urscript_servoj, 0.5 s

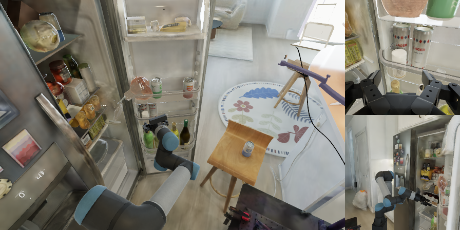R joints -227 -96 124 -174 -42 -27, 567 -149 1007, 92 9 -38, 10 -100 0, 72. Camera -199 1 1797, 68 -25 -69, -34 -94 0
servoj([-3.9690, -1.6824, 2.1622, -3.0293, -0.7386, -0.4632])
rq_move(39)

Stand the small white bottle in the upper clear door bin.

servoj([-3.8091, -1.6346, 2.0612, -2.9831, -1.0088, -0.3306])
rq_move(84)
